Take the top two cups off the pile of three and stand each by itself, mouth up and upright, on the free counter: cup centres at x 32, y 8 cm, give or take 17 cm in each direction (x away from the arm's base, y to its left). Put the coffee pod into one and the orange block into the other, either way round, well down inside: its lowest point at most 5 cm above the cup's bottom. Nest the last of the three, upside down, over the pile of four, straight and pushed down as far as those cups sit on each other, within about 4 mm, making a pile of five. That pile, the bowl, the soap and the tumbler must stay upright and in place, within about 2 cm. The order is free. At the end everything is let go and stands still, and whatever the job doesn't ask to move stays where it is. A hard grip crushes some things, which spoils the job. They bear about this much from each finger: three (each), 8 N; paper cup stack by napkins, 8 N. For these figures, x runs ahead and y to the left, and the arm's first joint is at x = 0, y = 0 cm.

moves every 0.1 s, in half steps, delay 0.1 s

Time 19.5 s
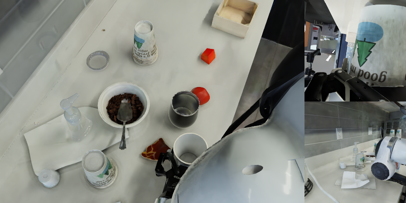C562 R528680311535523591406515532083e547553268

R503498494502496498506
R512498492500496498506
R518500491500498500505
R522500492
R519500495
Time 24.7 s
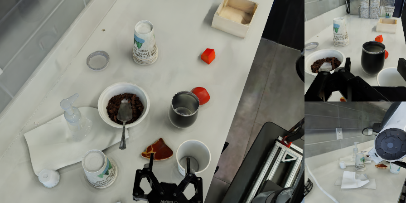C562 R508650296504523597600504495076e576544259

R403502488505458497500
R416502491505464497500
R412502492505462497500
R406502493505458497500
R420502495504464499500
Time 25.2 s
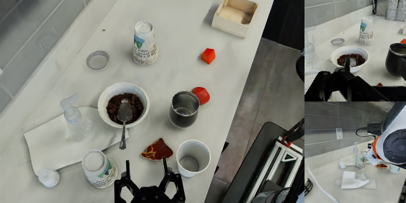C562 R493650293482522596598503518076e576544259

R415502498504464499500
R409500499505460497500
R420500501502466498500
R418508505502466498500
R419514507502464498500
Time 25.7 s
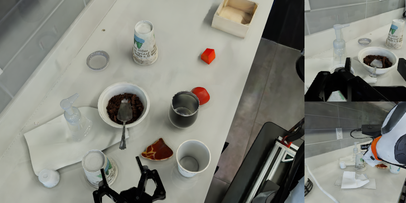C562 R478651292460521589591501541076e575544260

R426516507502466498500
R441528511502478498500
R453536512502486500500
R459542511500492500500
R462546509
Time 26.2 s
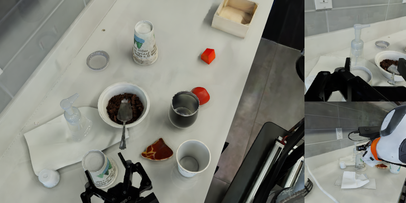C562 R472653293450520584586498551076e573544261

R462542509
R462538509
R464534508497498506500
R468534510497500506500
R470534511499500506500
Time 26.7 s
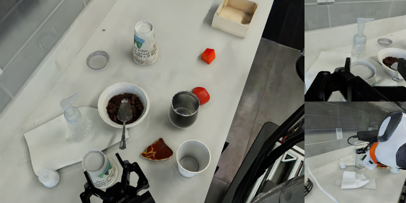C562 R470658294449522584585497552076e568545261

R470532511499500506500
R470524509499500506500
R472518507499500508500
R474512507501500508500
R475510505501500508500
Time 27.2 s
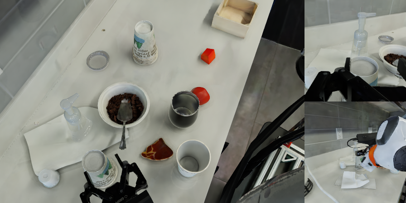C562 R469661294450523583585497552076e564546261

R476508508501500506500
R476508508501500506500
R480508507
R485508503
R492506499
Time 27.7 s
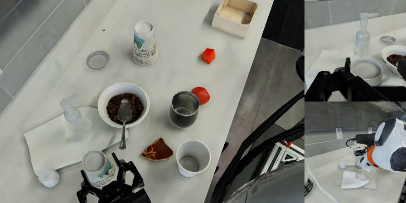C562 R467662295449521583585499552076e562547262

R497502495
R501496496
R503494496
R504494499
R504494499
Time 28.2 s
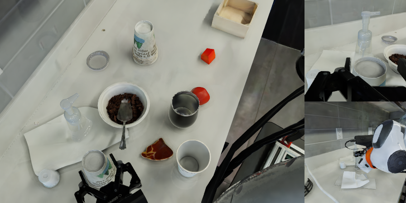C562 R466663295449521583585500552076e560548262

R504494501
R504494501
R504494501
R504494501
R504496501
R506496501
R506498501
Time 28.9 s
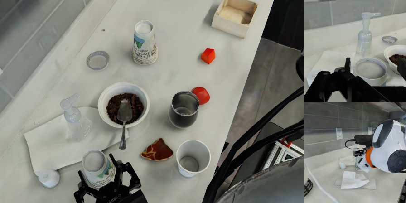C562 R466662295449521583585500552076e560548262

R506500501
R504502501
hold
hold
hold
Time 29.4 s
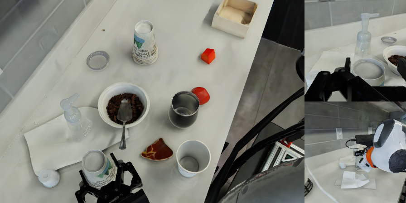C562 R466662295449520584585500552076e560547262

hold
R493504507
R483508517
R475516526
R466526530
R461532533
R459540535
R462544530
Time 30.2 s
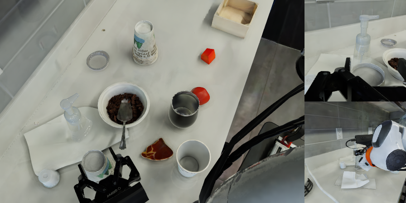C562 R464662300449519584585499552076e558548263

R465548524
R471550515496498501489
R476552510495498503489
R479552506495500503492
R481550505
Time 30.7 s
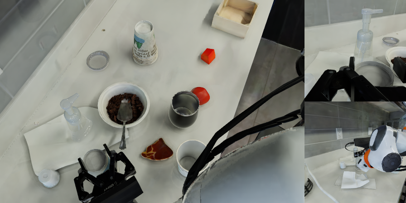C562 R462667302449520583585498553065e553550265

R481546505
R481542505
R483532505
R483530505
R485530505
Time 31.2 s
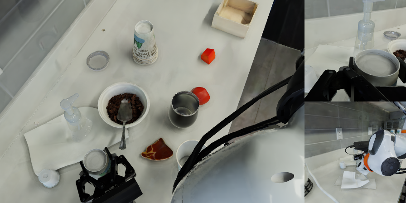C562 R462672302449522583585498552066e549552265

R485530505
R485530503
R485528503
R483524503
R485524503
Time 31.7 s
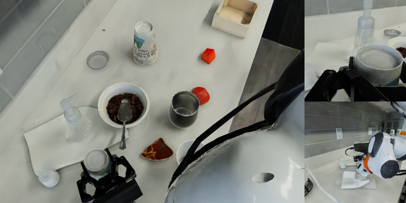C562 R462674302449522583585499552066e547553266

R486524501
R486522501
R486522501
R486522501
R487522502
R490522500
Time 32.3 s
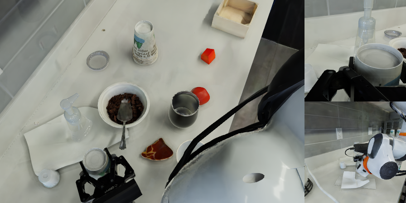C562 R461674303449520584585500552066e545554266

R494520497
R497520495
R499520496
R499520496
R499518496
R499518496
R499518496
R499518496
R499518496
R499518496
R499518496
R500512498
R502506500
R502500500
R502492500
R504482501
R504470503
R505452505
R507434505
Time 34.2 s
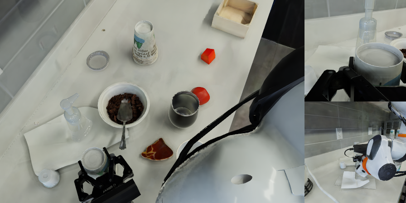C562 R460674303449519584586501552066e546554266

R511408506
R517390507
R525372507497500493500
R529358507497500493500
R531358506497500493500
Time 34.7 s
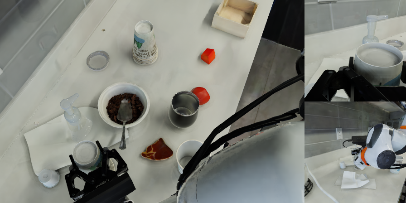C562 R458659304448519583585502553066e558549265

R533364506499500494500
R534404504499500494500
R534442504499500494500
R532474504497500493500
R529492505497502493500
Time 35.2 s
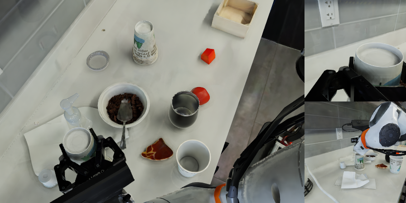C562 R458642303447518583585502553066e574544263

R525496507497502493500
R523494506497502493500
R519490506499502494500
R514488503
R510490500
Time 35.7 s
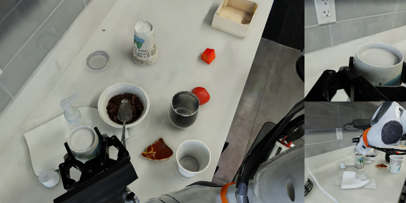C562 R461642304449521584585500552066e577544263

R504496499
hold
R498504498
R496504497
R494504497
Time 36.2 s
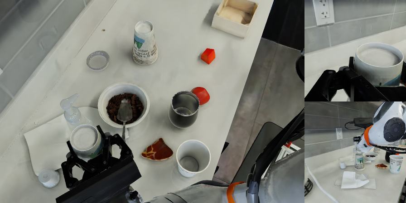C562 R462641304449521583585500552066e579543263

R496504499
R496504499
R496504499
R496504499
R496504499
R496502501
R496500501
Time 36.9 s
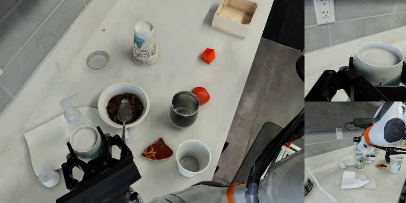C562 R462642304449521583585499552066e578543263

R496498501
R496496501
R496498501
R498498502
hold
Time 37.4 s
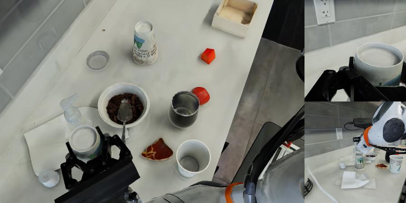C562 R462642304449521583585499552066e578543263

hold
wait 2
R521496494501504508500
R541496485501510514500
R568496474502518521500
R590498466502522525500
